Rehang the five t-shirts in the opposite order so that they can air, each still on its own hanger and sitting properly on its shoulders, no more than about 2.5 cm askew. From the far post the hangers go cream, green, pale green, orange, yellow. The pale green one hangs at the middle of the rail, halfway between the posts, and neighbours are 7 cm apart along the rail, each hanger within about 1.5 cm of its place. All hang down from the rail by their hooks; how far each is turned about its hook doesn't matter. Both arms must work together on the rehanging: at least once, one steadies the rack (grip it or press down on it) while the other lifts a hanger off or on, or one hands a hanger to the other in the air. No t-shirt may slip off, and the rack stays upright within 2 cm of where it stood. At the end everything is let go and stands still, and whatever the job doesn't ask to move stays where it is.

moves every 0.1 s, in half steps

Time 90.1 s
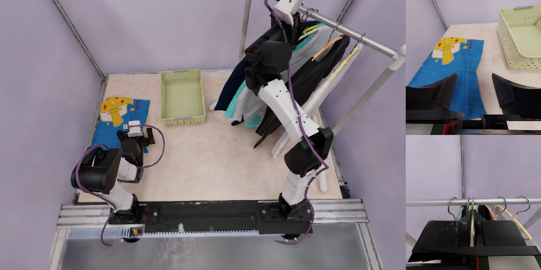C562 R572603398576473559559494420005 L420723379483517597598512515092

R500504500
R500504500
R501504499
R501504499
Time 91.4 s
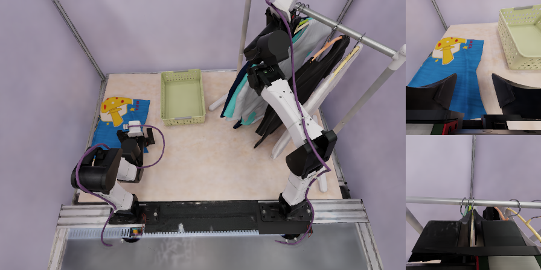C562 R568603403568474568570495429005 L420723379483517597598512515092

R453498550497468497495
R450498552500466497495
R447498555500466497495
R446498559502464496495
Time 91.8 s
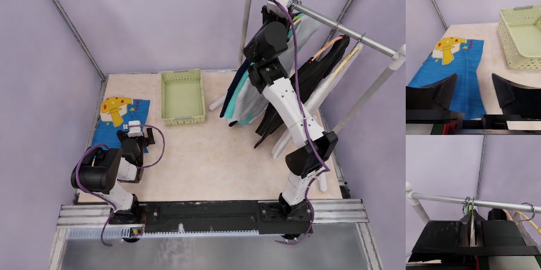C562 R564603408560476576577494437005 L420723379483517597598512515092

R446500559502464496495
R446500559503462497495
R443500556503462497495
R446500554503464497495
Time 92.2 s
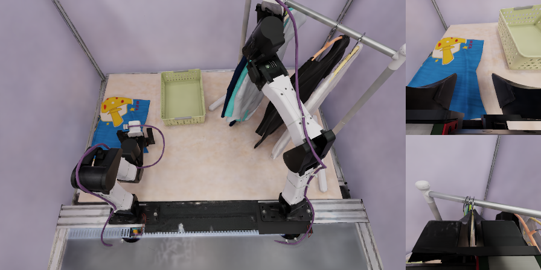C562 R558604413550475583585494447005 L420723379483517597598512515092

R455500546503468497495
R459502542502472496495
R461502537500474497495
R463502536500476497495
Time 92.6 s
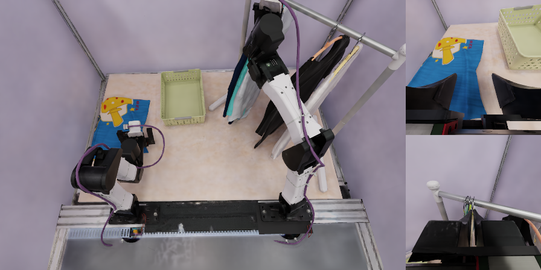C562 R555604417543475587589494455005 L420723379483517597598512515092

R464502535500478497495
R469502531501482499495
R472502525501484499495
R476502521501486499495
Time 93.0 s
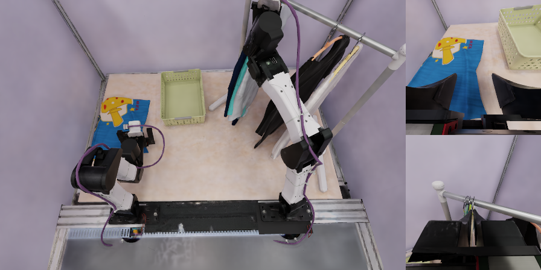C562 R554604419539475589591495458005 L420723379483517597598512515092

R484502515500488497495
R488502508500488497495
R488502508500490497495
R488502508500490497495
